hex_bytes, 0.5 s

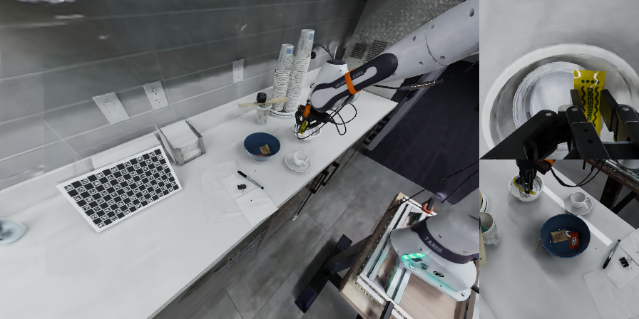R 349 546 724, -4 99 12, -89 -9 44, 23. Camera 601, 1 74 67, 100 -1 0

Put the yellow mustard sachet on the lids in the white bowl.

803802800800800800D48
